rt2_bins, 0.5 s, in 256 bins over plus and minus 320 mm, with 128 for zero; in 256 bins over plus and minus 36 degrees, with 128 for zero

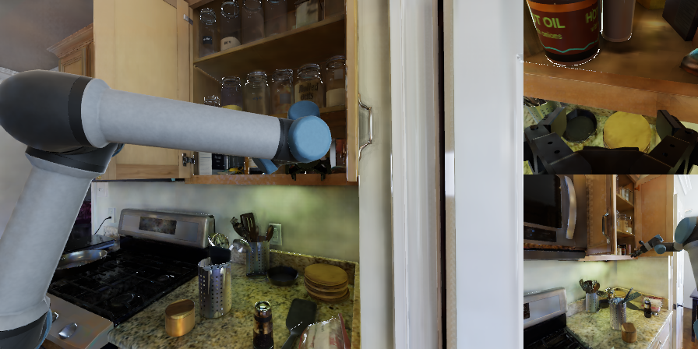R 706 -341 503, 83 15 -54, 17 -98 0, 85. Camera -29 -500 518, 91 42 0, 42 -91 -1

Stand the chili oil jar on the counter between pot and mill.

0 127 137 150 128 128 137 1
